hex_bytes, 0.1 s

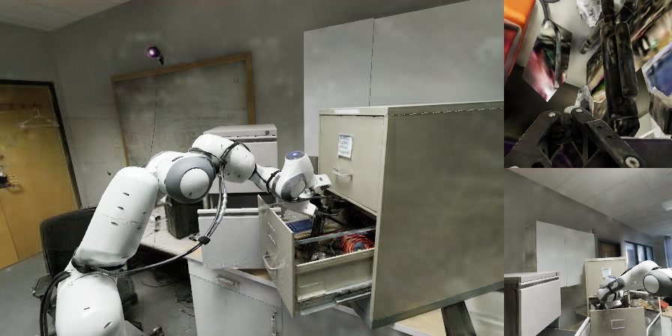R 259 464 953, 35 88 34, -69 0 72, 63. Camera 784, -1 23 97, 100 5 0

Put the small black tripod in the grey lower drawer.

800800800800800800C27
